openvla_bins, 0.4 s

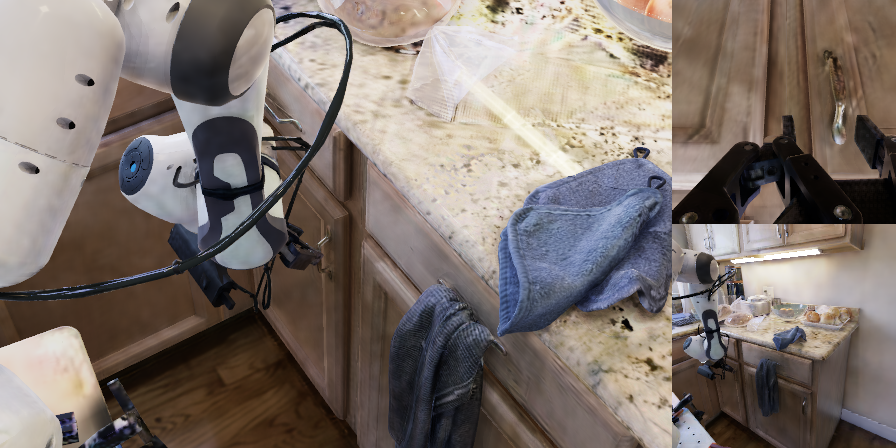R -45 30 1327, 54 28 79, -54 -61 58, 48. Camera 755, 0 -68 -74

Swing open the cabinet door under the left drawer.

134 133 159 130 130 127 139
